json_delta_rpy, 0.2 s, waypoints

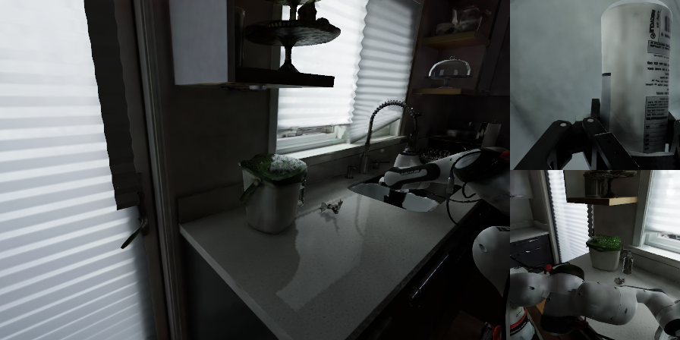R 529 -614 141, 10 -10 -99, -86 49 -14, 50. Camera 50 610 720, 76 -58 -29, -60 -80 2

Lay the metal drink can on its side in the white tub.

{"arm": {"position": {"x": 5.4, "y": -11.3, "z": -36.0}, "rotation": {"roll": -2.0, "pitch": -1.2, "yaw": -0.4}, "grip": 0.60}}
